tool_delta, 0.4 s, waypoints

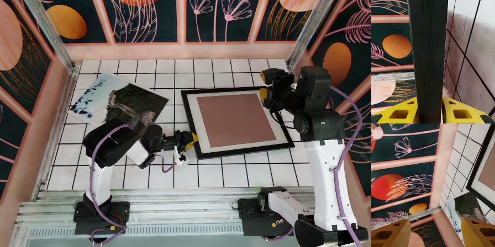R 237 563 467, -33 44 84, 14 90 -41, 45. L 43 869 425, 96 15 22, -15 99 -3, 15. Camera 948, 0 87 50, 100 0 0

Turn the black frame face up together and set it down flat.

R500500500500500500499 L499508504499498499485
